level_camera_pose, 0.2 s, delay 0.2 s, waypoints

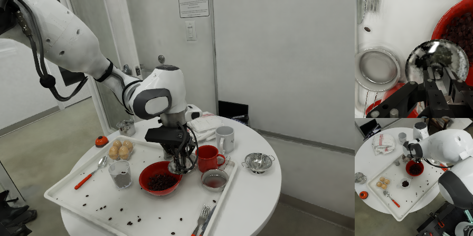R -57 502 626, -1 100 0, -93 -1 37, 15. Camera 620, -6 46 88, 99 13 0
R486626407499600500407499537015

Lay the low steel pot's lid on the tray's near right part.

R487624390500600500404500530000
